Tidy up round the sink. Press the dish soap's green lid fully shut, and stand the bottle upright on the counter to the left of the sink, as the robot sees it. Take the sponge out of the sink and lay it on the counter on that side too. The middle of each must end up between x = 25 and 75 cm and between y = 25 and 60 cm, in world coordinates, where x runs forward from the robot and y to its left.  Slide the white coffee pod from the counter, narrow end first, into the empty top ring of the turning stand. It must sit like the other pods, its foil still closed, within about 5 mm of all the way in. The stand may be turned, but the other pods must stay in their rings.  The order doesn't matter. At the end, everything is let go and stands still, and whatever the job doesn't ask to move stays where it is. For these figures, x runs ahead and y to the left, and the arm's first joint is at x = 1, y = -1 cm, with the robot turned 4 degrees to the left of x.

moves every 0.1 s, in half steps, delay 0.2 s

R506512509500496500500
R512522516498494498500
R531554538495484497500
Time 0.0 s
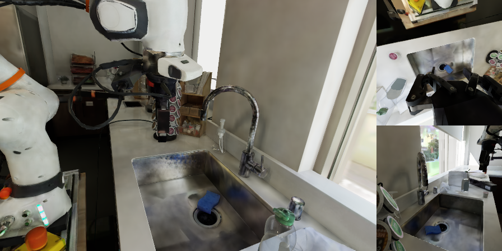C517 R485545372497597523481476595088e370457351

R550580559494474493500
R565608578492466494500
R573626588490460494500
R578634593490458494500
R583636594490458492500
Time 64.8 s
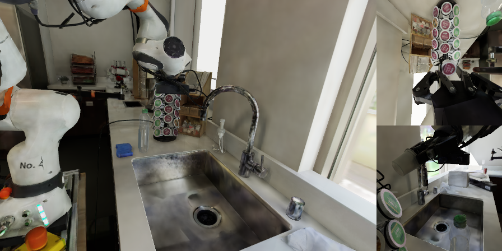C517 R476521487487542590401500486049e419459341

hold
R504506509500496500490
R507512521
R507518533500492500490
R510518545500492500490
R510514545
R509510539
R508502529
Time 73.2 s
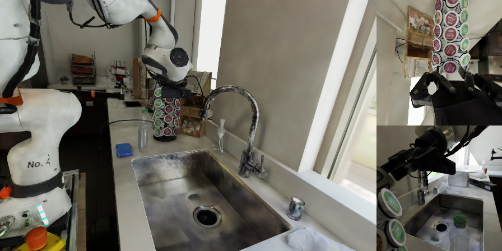C517 R478528501485543589401501483070e422456359

R493466424503494503500
R483478442501494504500
R478490464498494502500
R474500477497494503500
R476504485496496501500
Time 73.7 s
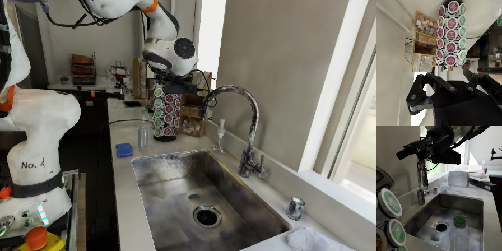C517 R483520488486541590401501484088e420458346

R479508486496496501500
R482508485
R484506485
R487504487
R490500492
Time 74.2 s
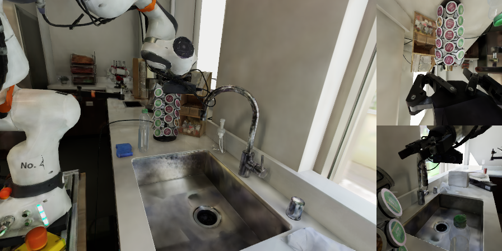C517 R482520487485541590401501483088e420458344

R493500495
hold
hold
hold
hold
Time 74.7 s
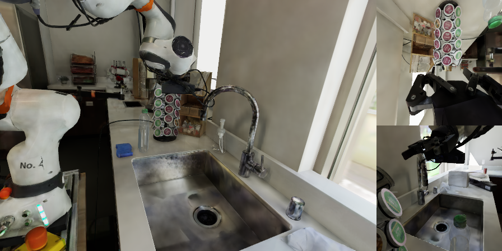C517 R480520486484542589402501482088e419459342

hold
hold
hold
hold
hold
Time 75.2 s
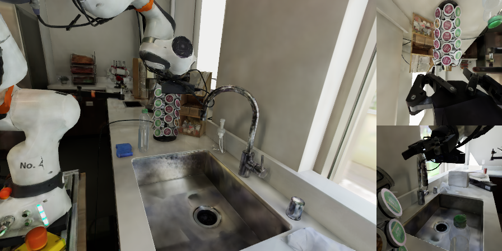C517 R480520486484542589402501482088e419459342

hold
hold
hold
hold
hold
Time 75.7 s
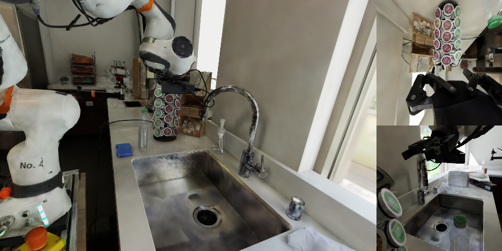C517 R480520486484542589402501482088e419459342

hold
hold
hold
hold
hold
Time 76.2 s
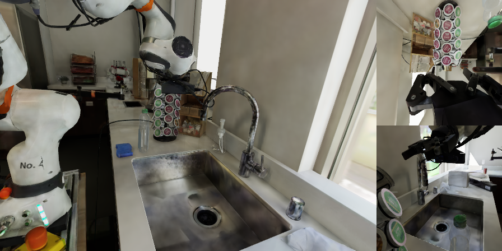C517 R480520486484542589402501482088e419459342

done
